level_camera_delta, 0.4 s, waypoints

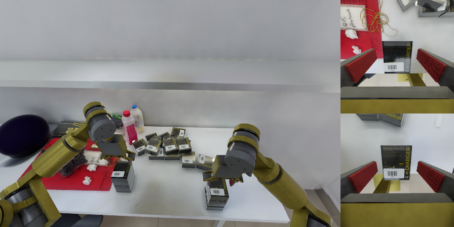R 198 647 341, 2 99 15, 100 -1 -4, 82. L -231 647 440, 0 99 15, 100 0 -5, 81. Base. Camera 805, 0 63 78, 100 1 0

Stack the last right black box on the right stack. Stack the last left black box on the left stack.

R500480501500500500501 L501480501500500500502 B500500500
